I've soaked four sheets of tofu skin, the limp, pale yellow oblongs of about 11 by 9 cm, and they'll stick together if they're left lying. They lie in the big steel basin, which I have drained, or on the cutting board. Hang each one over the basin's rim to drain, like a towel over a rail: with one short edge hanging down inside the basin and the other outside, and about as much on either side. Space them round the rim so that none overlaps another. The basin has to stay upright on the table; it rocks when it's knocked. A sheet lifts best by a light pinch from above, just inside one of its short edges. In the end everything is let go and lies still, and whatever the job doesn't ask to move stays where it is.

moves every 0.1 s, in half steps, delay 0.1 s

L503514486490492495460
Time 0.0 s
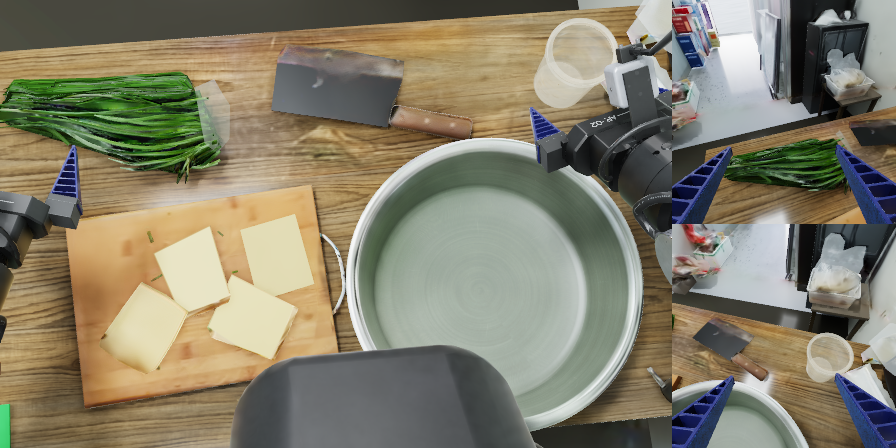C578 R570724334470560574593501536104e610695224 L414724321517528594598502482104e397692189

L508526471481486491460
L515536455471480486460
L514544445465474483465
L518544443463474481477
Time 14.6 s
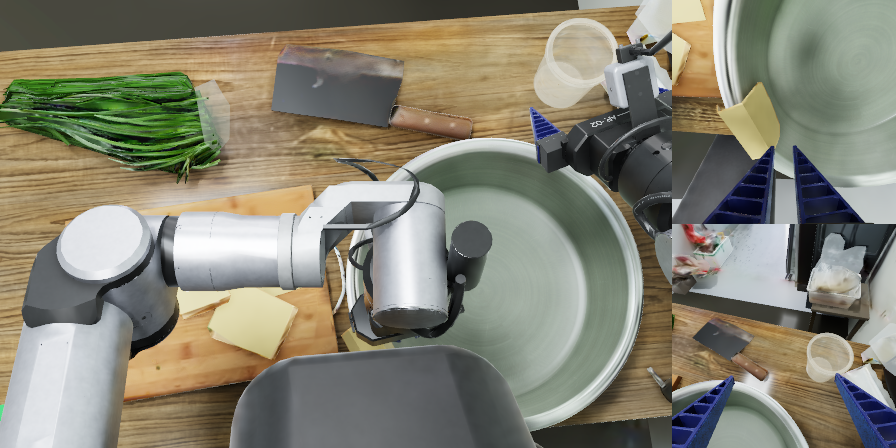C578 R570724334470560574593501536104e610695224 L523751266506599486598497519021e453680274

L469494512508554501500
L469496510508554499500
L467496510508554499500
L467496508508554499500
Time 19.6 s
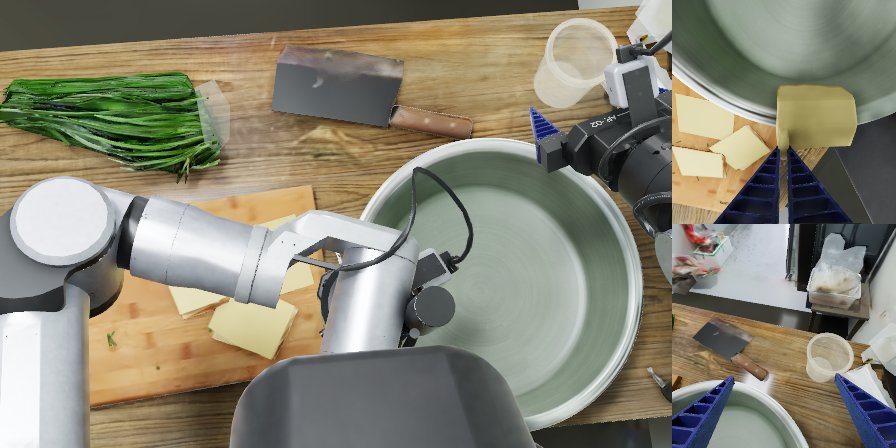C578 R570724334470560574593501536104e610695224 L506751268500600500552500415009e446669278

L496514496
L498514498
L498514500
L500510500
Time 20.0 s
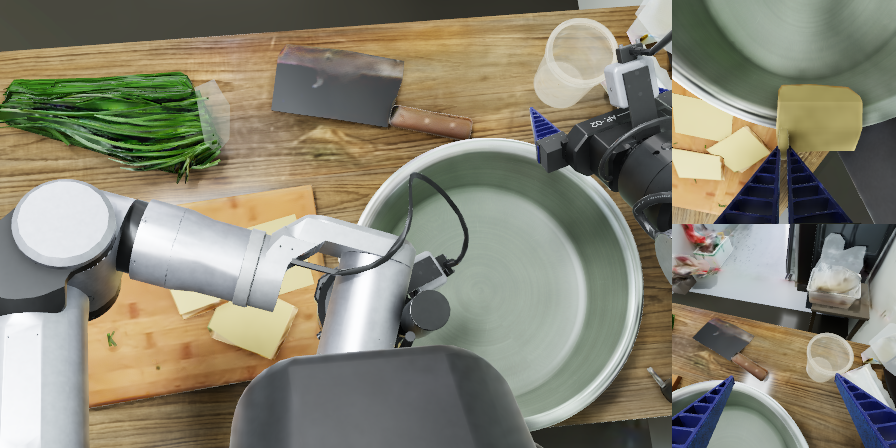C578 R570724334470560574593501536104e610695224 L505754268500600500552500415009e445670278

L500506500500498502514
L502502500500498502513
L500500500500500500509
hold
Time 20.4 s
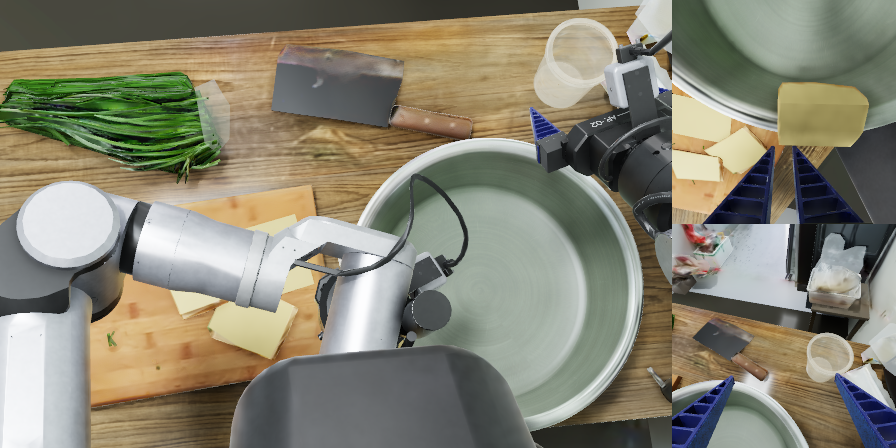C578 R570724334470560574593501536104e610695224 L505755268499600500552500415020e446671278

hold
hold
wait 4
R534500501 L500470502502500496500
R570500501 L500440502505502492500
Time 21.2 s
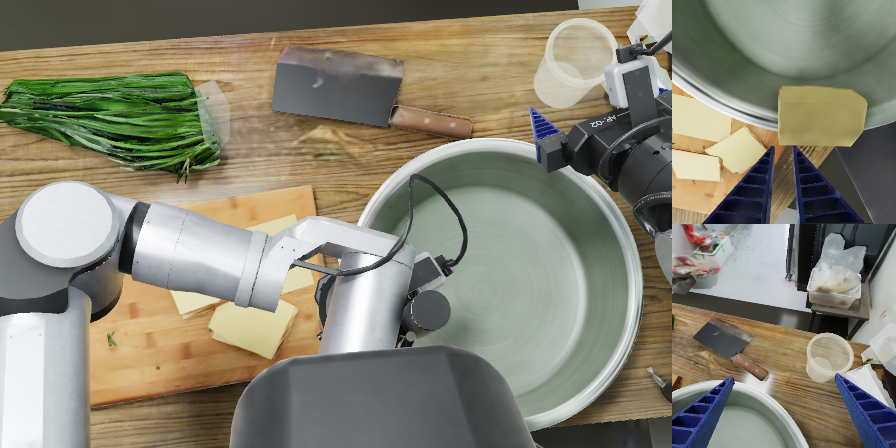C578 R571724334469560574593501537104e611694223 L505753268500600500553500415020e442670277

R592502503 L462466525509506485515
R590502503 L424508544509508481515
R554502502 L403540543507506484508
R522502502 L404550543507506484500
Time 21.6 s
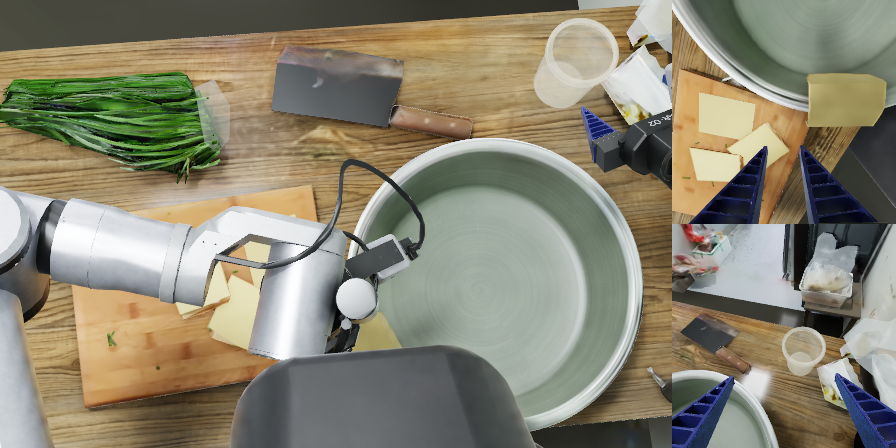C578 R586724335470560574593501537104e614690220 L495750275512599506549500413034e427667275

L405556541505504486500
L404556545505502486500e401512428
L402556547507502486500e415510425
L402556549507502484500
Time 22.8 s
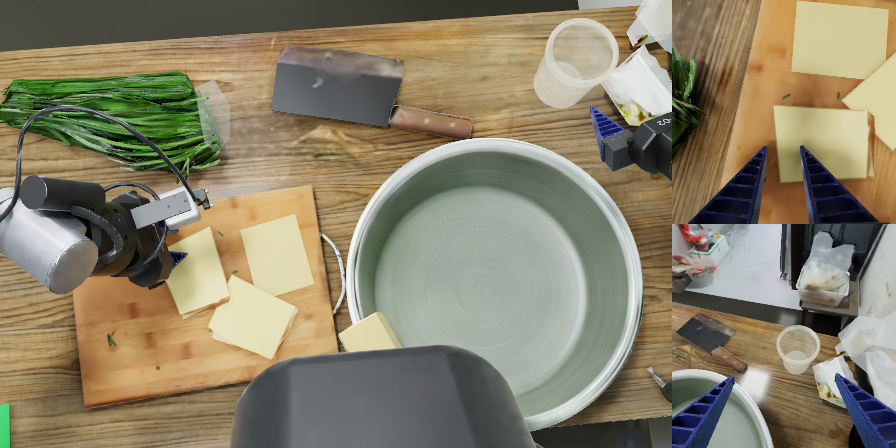C578 R587724335470560574593501536104e615689220 L447778301539590517539500408034e393669249

hold
Le498508494
L500508500
L500514498
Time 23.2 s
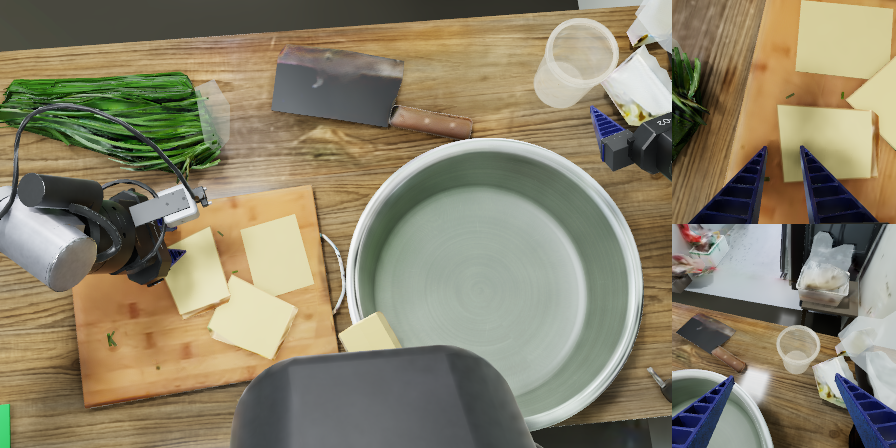C578 R587724335470560574593501536104e615689220 L447778301539590517539500408034e393670248

L498512498
L498512498
L498512498
L500510498
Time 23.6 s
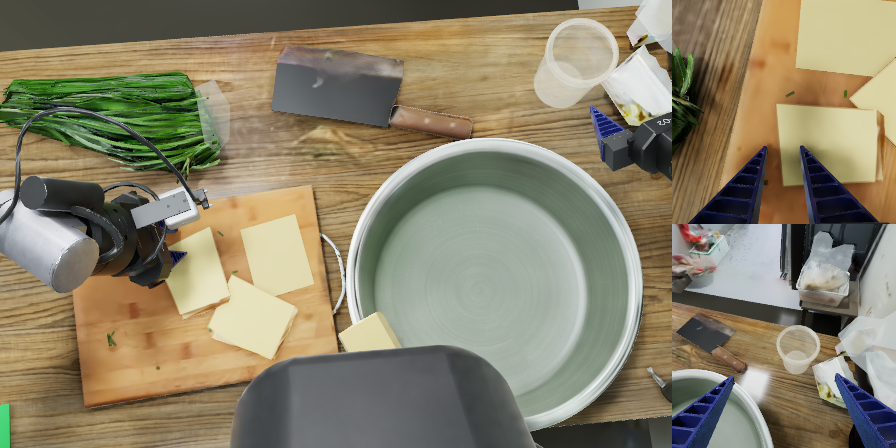C578 R587724335470560574593501536104e615689220 L447780301539590517539500408034e393672248

L500508500
L498508500
L498508500
L500500500
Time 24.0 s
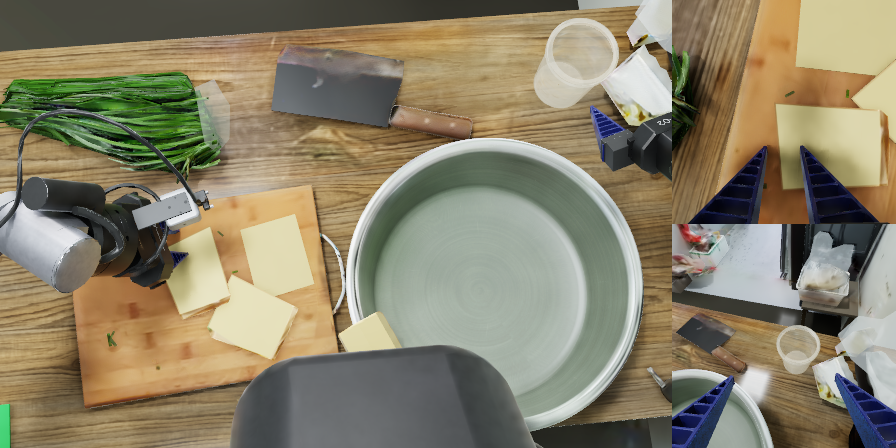C578 R587724335470560574593501536104e615689220 L447781301540590517539500408035e394673248

hold
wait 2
L500498500
hold
L500498500500500500465
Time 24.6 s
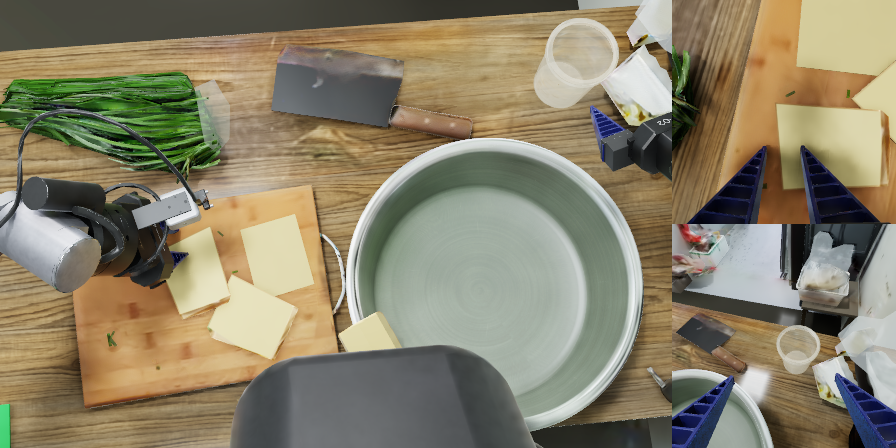C578 R587724335470560574593501536104e615689220 L447781301540590517539500408035e394673248

L500498500500500500465
L498498502500500500479
L498500500500500500491
L498500500500500500491
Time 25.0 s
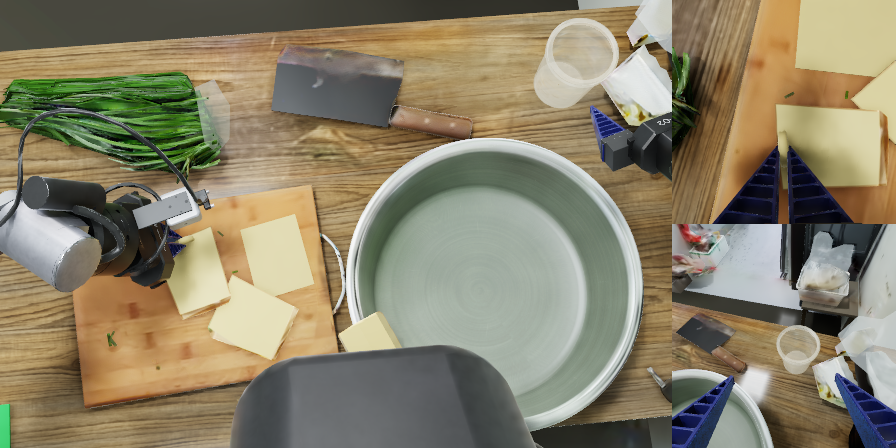C578 R587724335470560574593501536104e615689220 L448781301540590517539500408009e394672248

L498500500500500500491
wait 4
L506478502
L510456503
L523426510
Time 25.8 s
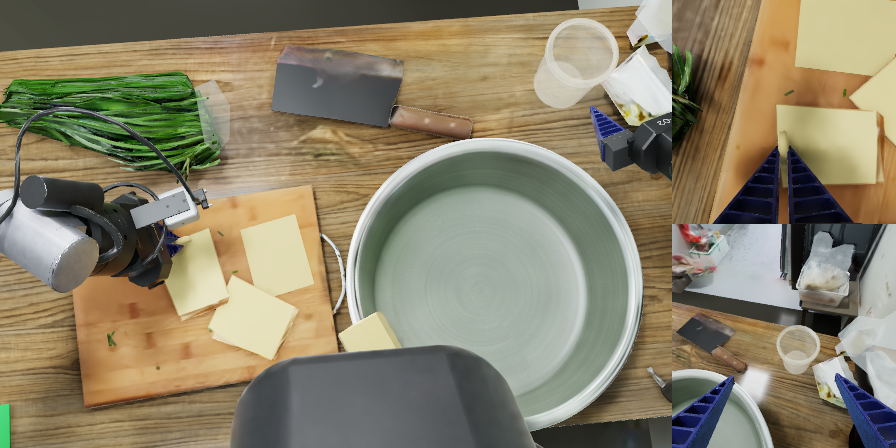C578 R587724335470560574593501536104e615689220 L447778301539590517540500408009e393670248

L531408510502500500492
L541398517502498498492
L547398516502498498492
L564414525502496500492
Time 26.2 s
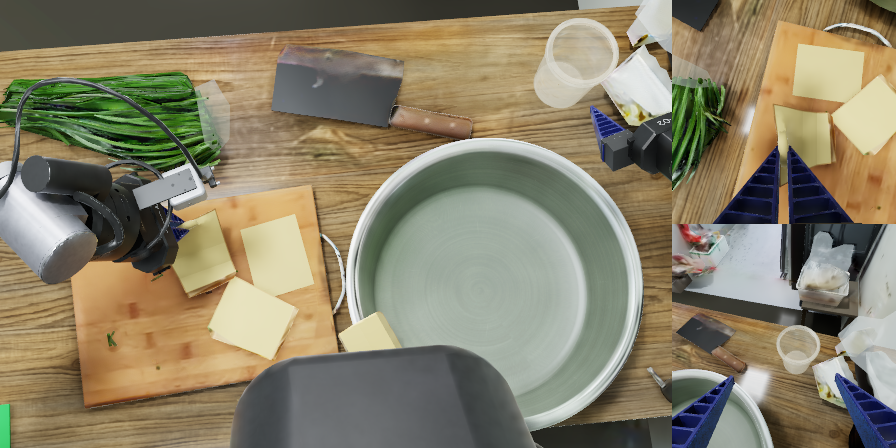C578 R587724335470560574593501536104e615689220 L453760303539590518542500409009e392662250

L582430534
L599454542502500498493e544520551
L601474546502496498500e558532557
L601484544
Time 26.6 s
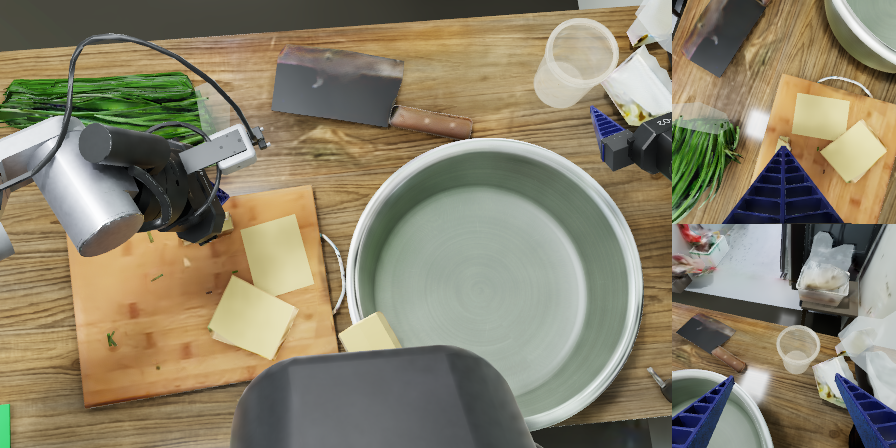C578 R587724335470560574593501536104e615689220 L470748310538590519545500411000e397660257

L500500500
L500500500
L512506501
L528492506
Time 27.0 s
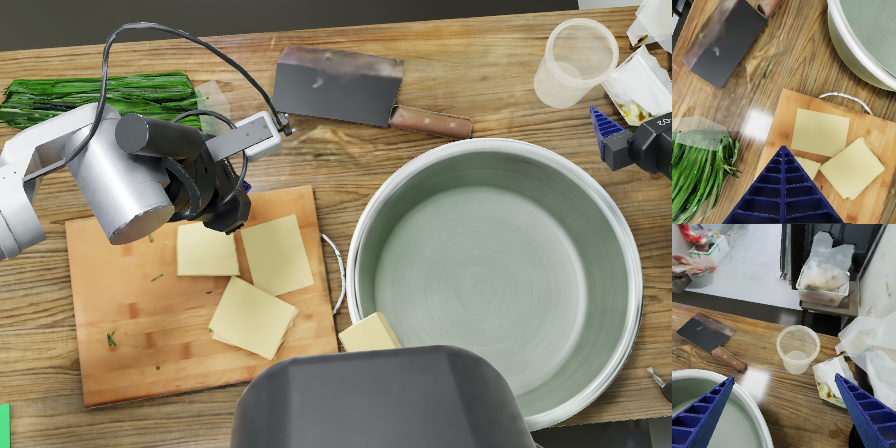C578 R587724335470560574593501536104e615689220 L478747313539590520545500411000e402663261

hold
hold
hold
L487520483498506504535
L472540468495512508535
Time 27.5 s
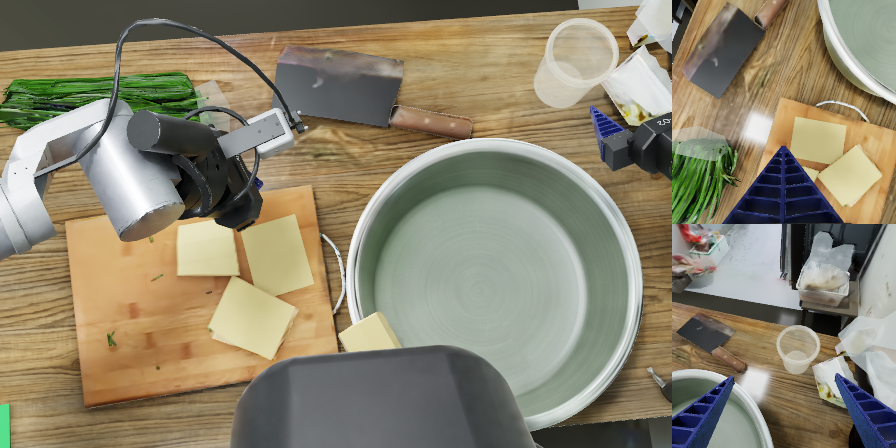C578 R587724335470560574593501536104e615689220 L478748313538590519545500411005e403663262

L456566447495518510525
L447578436495522512506
L443584428493522512500
L447582432495522512500
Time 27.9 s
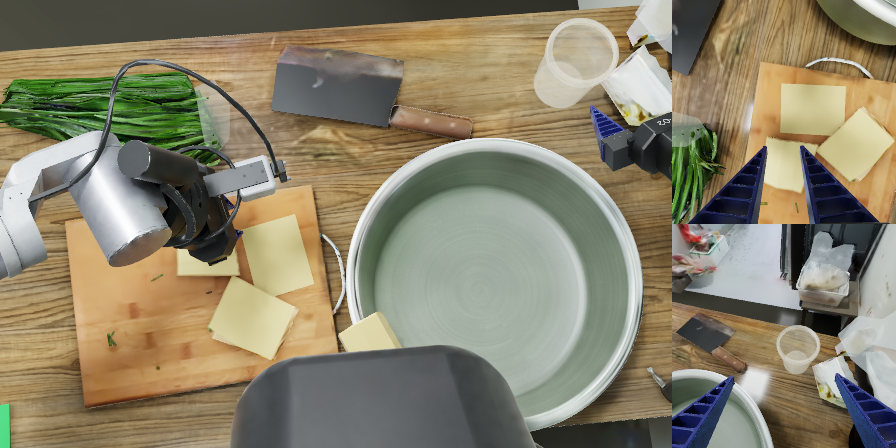C578 R587724335470560574593501536104e615689220 L468761302533594512532501405034e400666258

L454570440495520512500
L464558449495516508500
L474540468498510506500e493522483
L478532474498508504500
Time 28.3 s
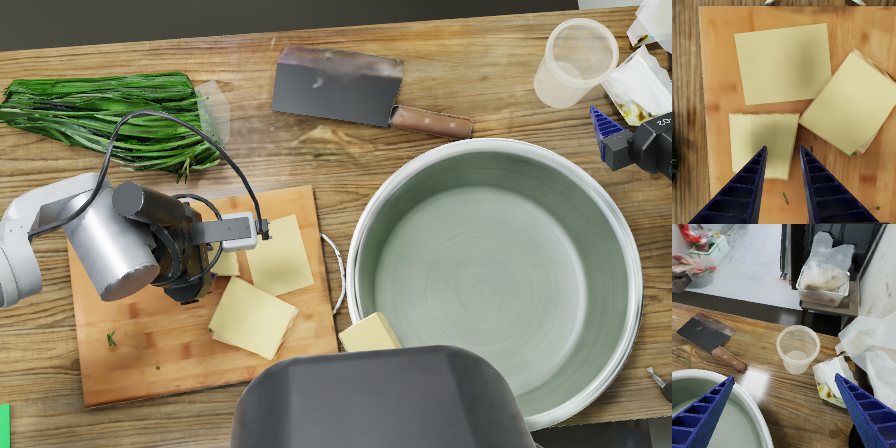C578 R587724335470560574593501536104e615689220 L459775292527596505518500402034e398670255

L493514489
L498504496
hold
hold
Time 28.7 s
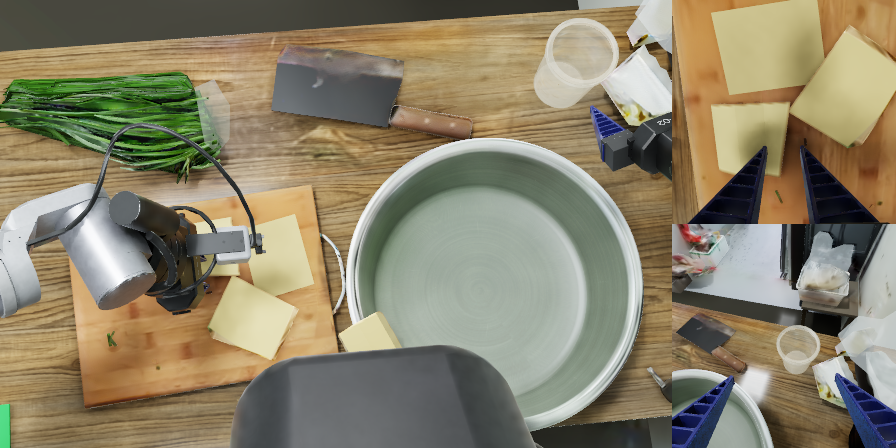C578 R587724335470560574593501536104e615689220 L457777289527596504515500401034e397672253

L502506500
L502512500
L502512500
L500514500
L502514500
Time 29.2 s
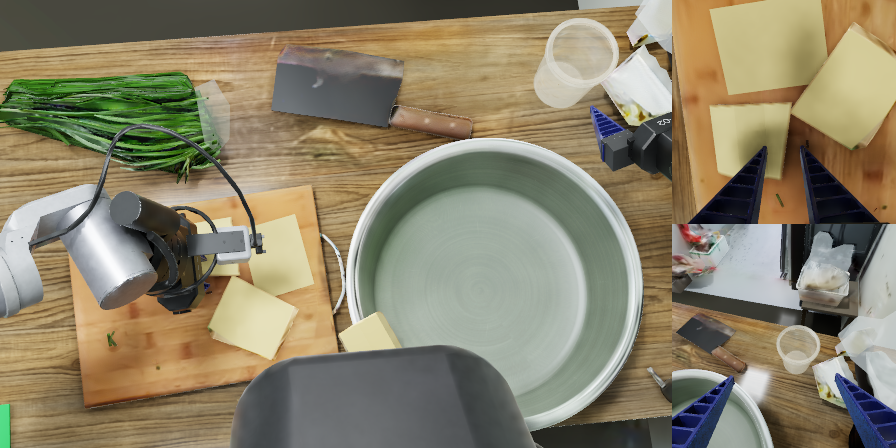C578 R587724335470560574593501536104e615689220 L457779290527596504515500401034e398673253

L502510498
L502506498
L500506498
L502508498
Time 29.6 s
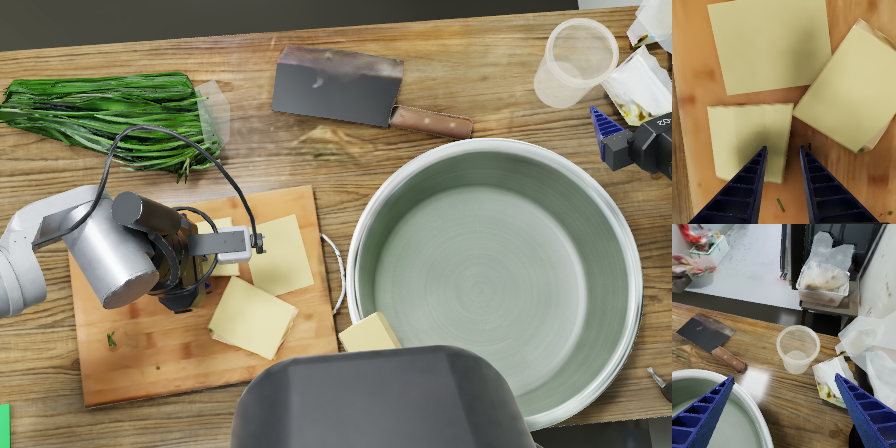C578 R587724335470560574593501536104e615689220 L457781290527596504516500401034e398674254

L502508498
L502508498
L500500500
hold
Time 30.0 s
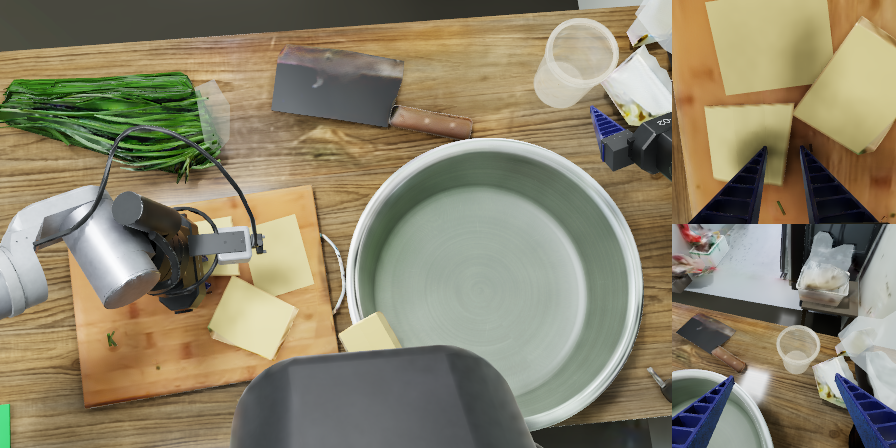C578 R587724335470560574593501536104e615689220 L457781290527596504515500401034e399674254

hold
hold
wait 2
L500500500500500500466
L500500500500500500466
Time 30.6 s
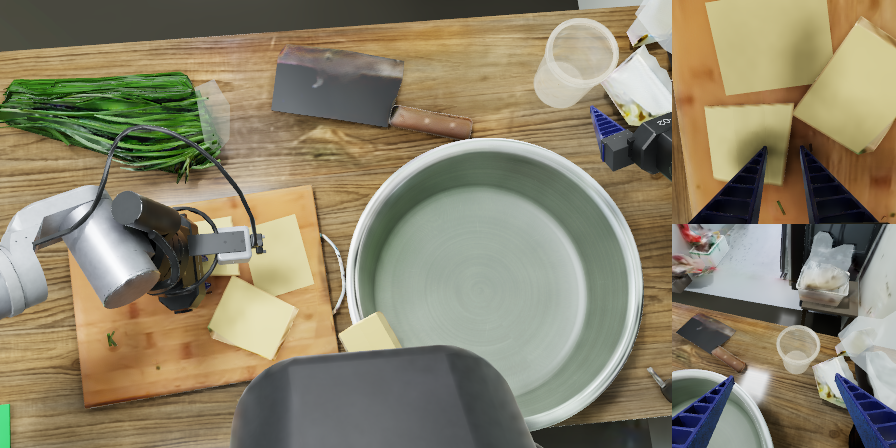C578 R587724335470560574593501536104e615689220 L457781290527596504515500401027e399674254

L500500500500500500480
L498502502500500500490
L498502502500500500490
L498500500500500502490
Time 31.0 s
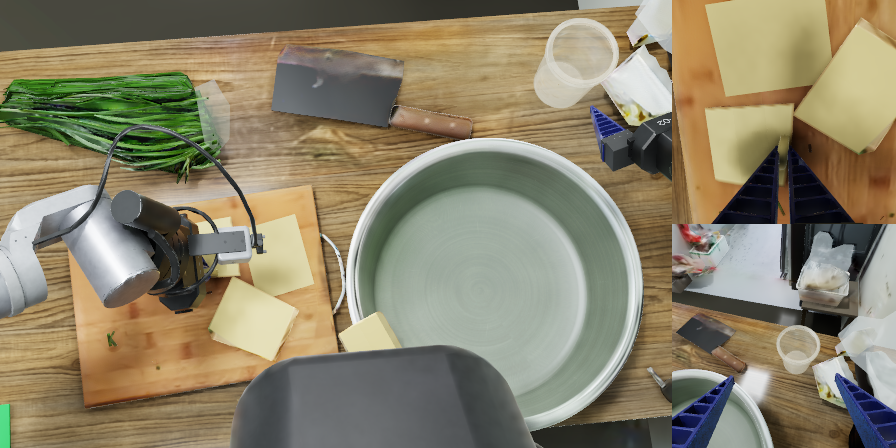C578 R587724335470560574593501536104e615689220 L457781290527596504515500401010e399674254

hold
hold
hold
hold
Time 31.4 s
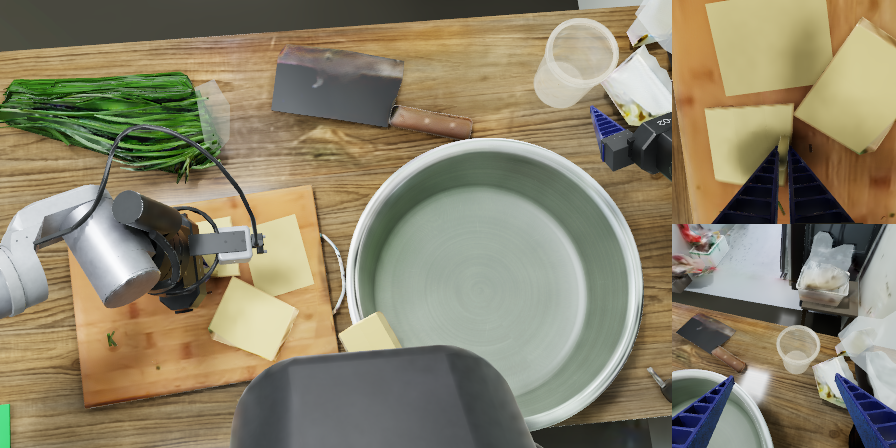C578 R587724335470560574593501536104e615689220 L457781290527596504515500401010e399674254

L503480508
L509458519
L519428538502496498490
L524412548502492498490
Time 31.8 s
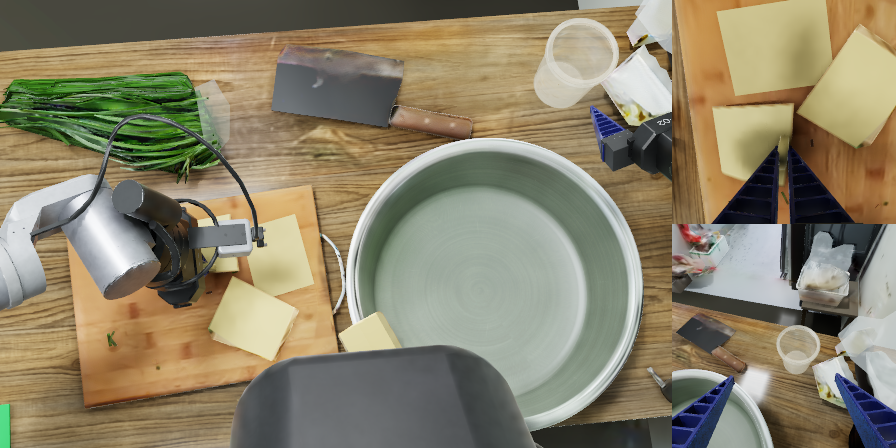C578 R587724335470560574593501536104e615689220 L457776292526597503516499401010e399671255

L530404558504488498490
L534402561504486498491
L551412562502484498491
L569424563502482498491
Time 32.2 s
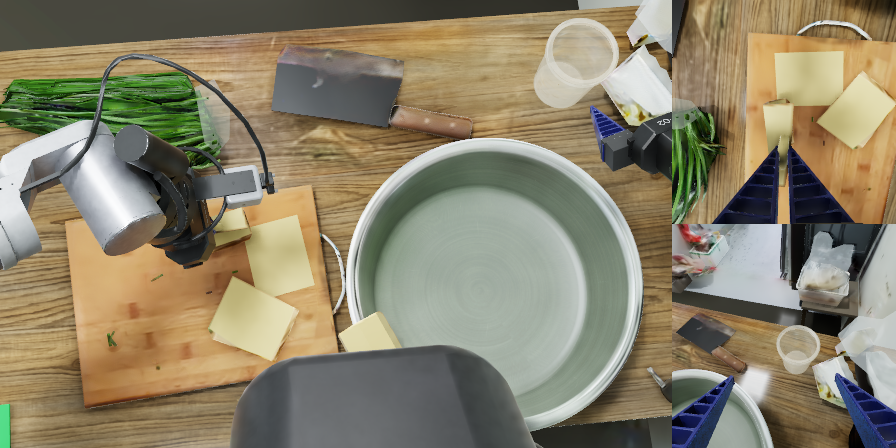C578 R587724335470560574593501536104e615689220 L463757303525597506526500403010e402664260

L590446557502482498491e563506549
L600464552502482498491e576516550
L609476544500484498491
L607478548502484498491
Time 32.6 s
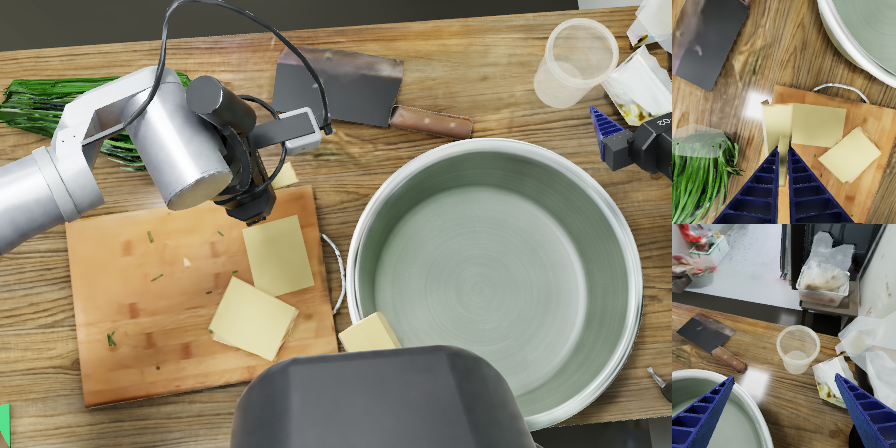C578 R587724335470560574593501536104e615689220 L481748314525596510539500408010e415664270

L605478550502482498491
L603478550502482500491
L605478548502482500491
L605478544500482498491
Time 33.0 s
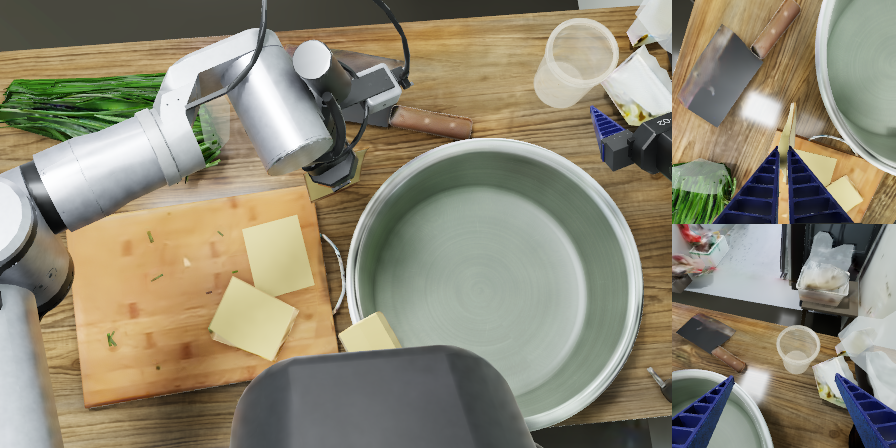C578 R587724335470560574593501536104e615689220 L503744323523596514551500414010e436665278

L584482532500486498491
L563486521502488500491
L531494510500494500491
L510496503
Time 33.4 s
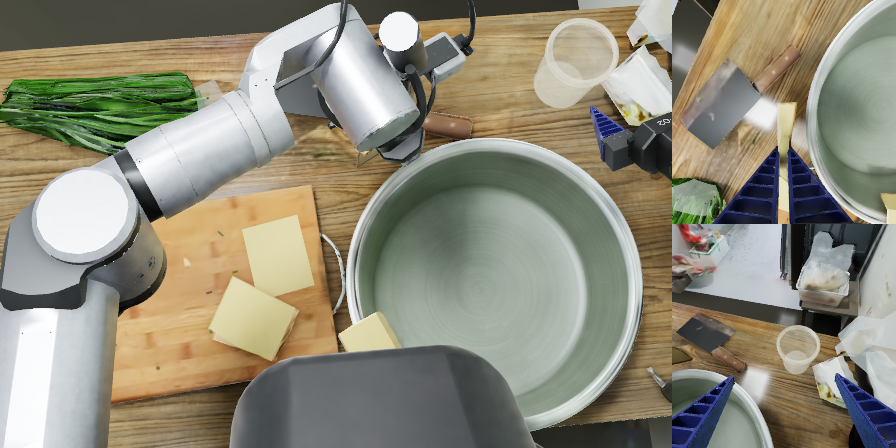C578 R587724335470560574593501536104e615689220 L519742329522596516558500419010e454663279

hold
L502498500
L504498500
L504498498
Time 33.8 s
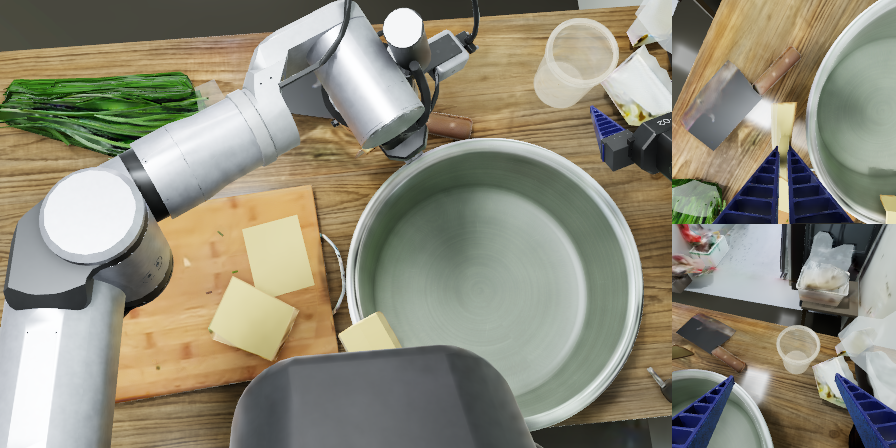C578 R587724335470560574593501536104e615689220 L519741329522596516558500419010e456663279

hold
hold
hold
hold
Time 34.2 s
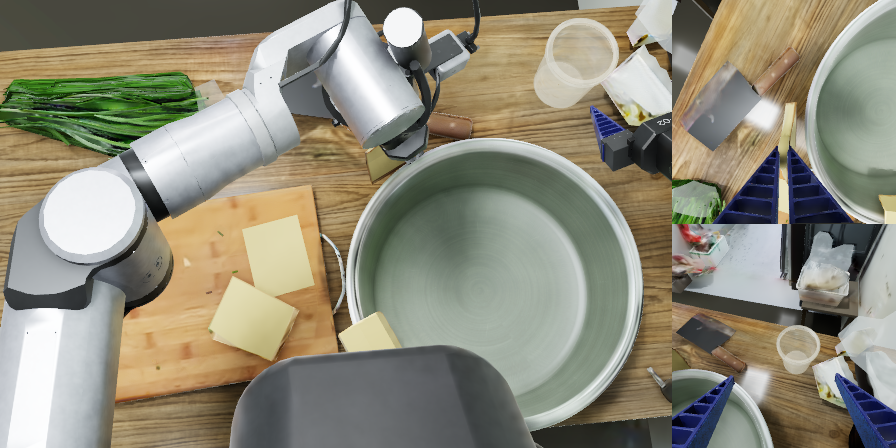C578 R587724335470560574593501536104e615689220 L519741329522596516558500419010e456663279

hold
L515502483
L529506464
L538514451
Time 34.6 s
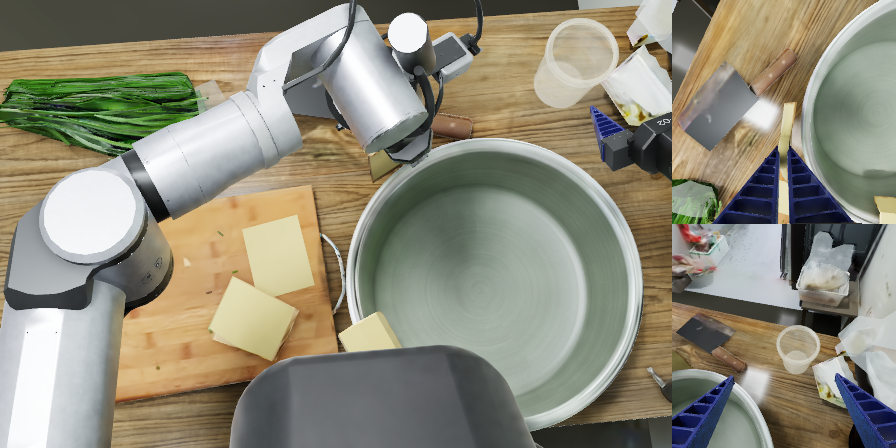C578 R587724335470560574593501536104e615689220 L521741327522596516559500419010e456663279

L538520447
L536530449
L532538454
L525546464
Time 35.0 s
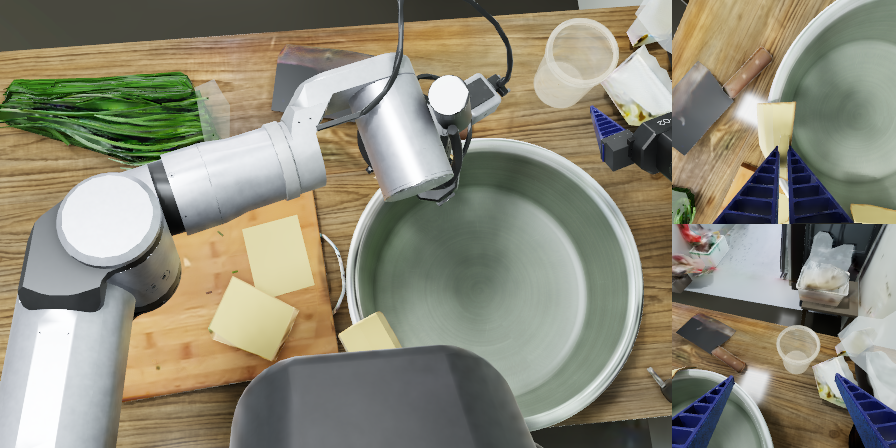C578 R587724335470560574593501536104e615689220 L529746317522596516559500419010e458666278

L520550471
L509546485
L500540496
L496522502
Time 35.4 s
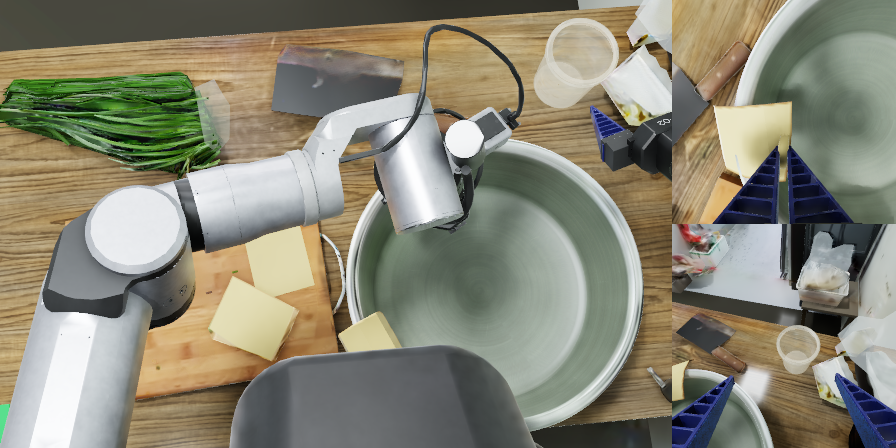C578 R587724335470560574593501536104e615689220 L533755312522596516558500419010e461671277

L498508500
hold
hold
L500500500
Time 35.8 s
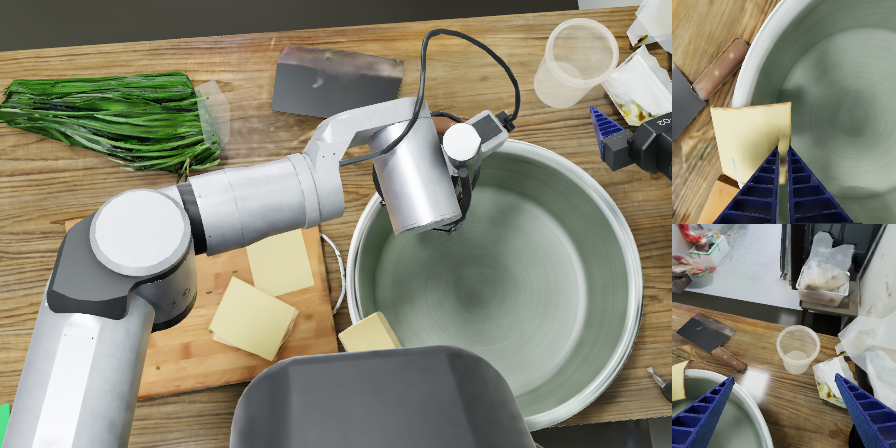C578 R587724335470560574593501536104e615689220 L532757312522596516558500419010e461672276

L502500498
L502500498502500500514
L502500498500500500512
L500500498500500500509
hold
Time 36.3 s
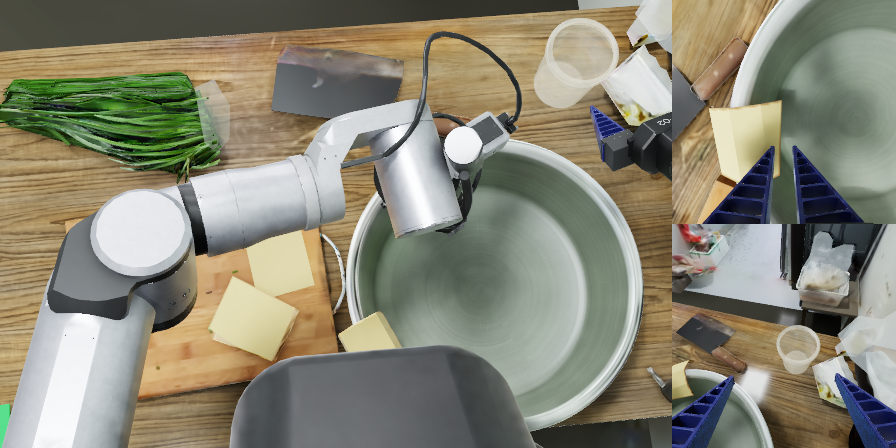C578 R587724335470560574593501536104e615689220 L532757312522596516558500419020e461672276

hold
hold
hold
hold
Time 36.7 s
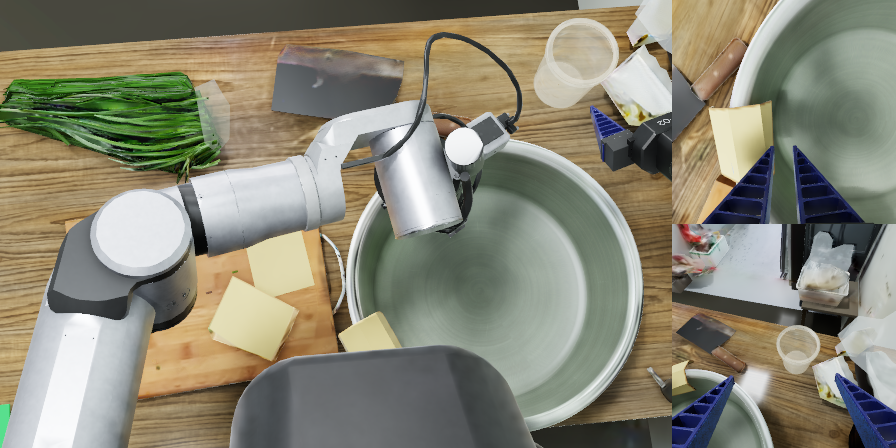C578 R587724335470560574593501536104e615689220 L533757312522596516558500419020e461671276

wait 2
L500470500498496502500
L500438500498492502500
L465440485498486500515
L426462464498482502515
L403494451496484504508
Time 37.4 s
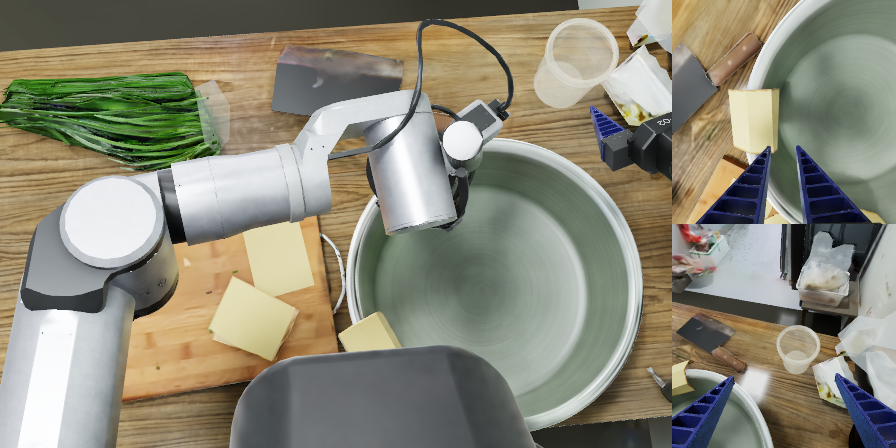C578 R587724335470560574593501536104e615689220 L524747309518597517568500427034e452667278

L400512442496486504500
L392524442496486504500
L396524440494486504500
L396532442494484504500
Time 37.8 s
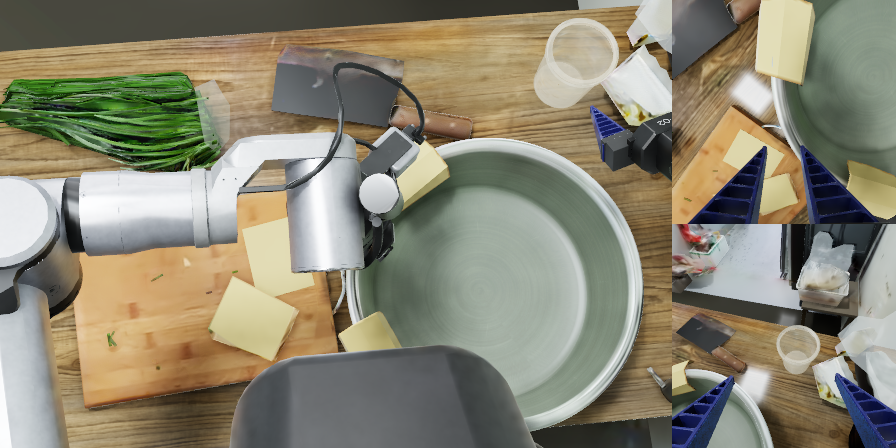C578 R587724335470560574593501536104e615689220 L505749300515598517575500434035e434667277

L398540446496484504500
L402554444494484502500e417534454
L408562447494484502500e426538446
L412572449494484504500
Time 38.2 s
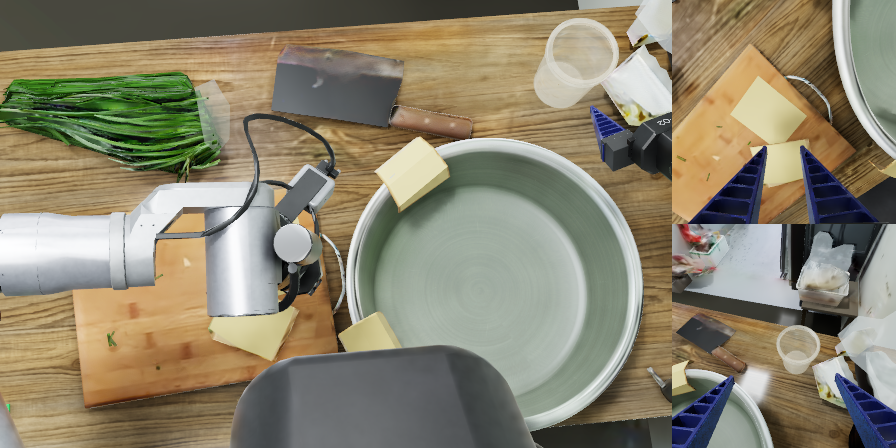C578 R587724335470560574593501536104e615689220 L480760288510598515584500446035e415672268

L415576451494484504500
L429566459494486502500
L440556465496488502500
L458540477498490502500
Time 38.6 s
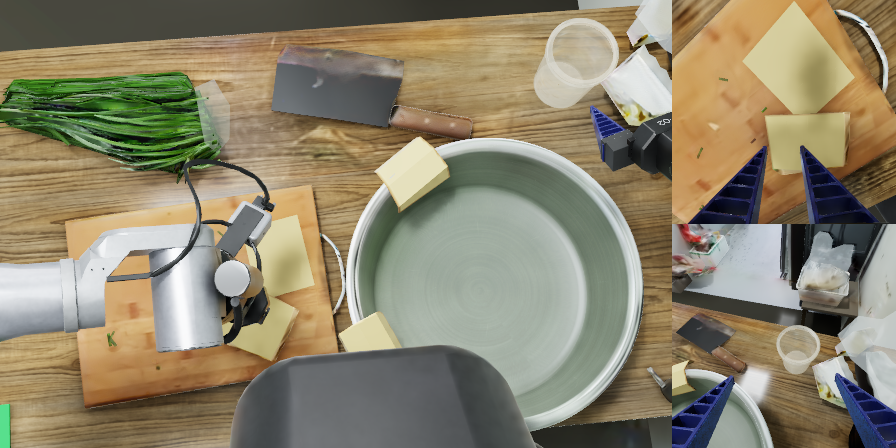C578 R587724335470560574593501536104e615689220 L467773281507599513589500454035e405676260

L467530481498492502500
L484514493
L494506496
hold
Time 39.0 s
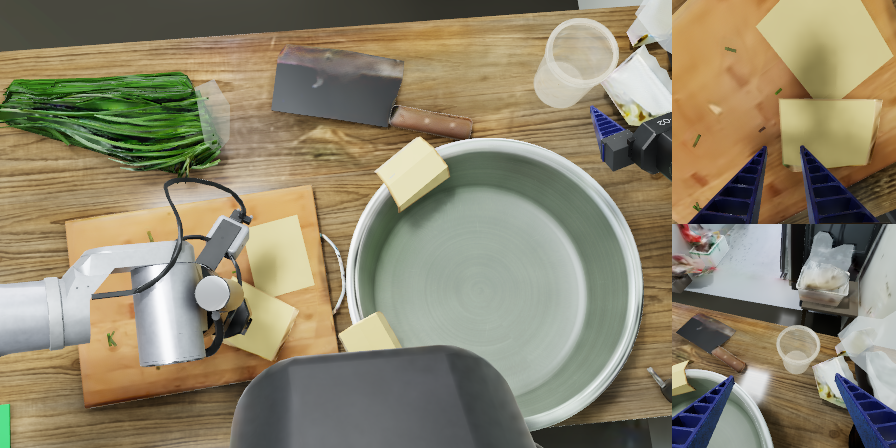C578 R587724335470560574593501536104e615689220 L461777278505599513590501457035e403678256

hold
L502506500
L502512502
L502512500498502500500
L502512500
